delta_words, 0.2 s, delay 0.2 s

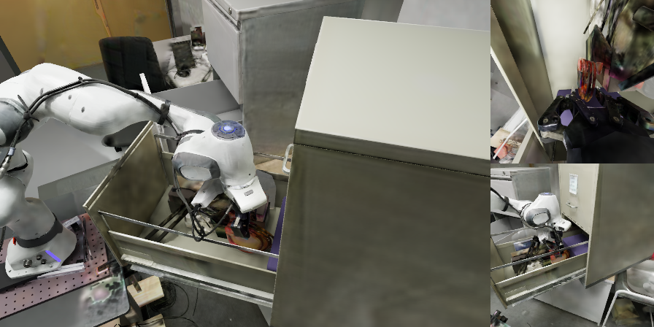R 3 752 492, 13 99 -4, 35 -1 94, 54. Camera 1022, -1 71 70, 100 1 0

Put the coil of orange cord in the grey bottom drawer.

R down 17 away 1 ccw 1 close 39
